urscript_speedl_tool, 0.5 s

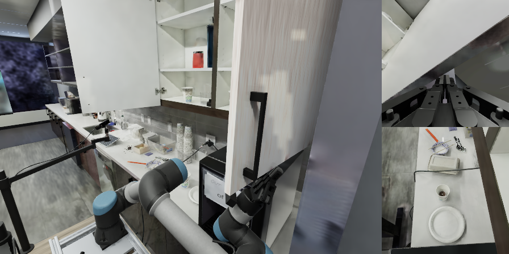R 258 294 480, 50 -86 -9, -16 1 -99, 1. Camera 890, 0 29 96, 100 0 0

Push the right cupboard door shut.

speedl(in_tool([0.021, -0.054, -0.012, 0.07, 0.04, 0.11]), a=5)
rq_move(255)
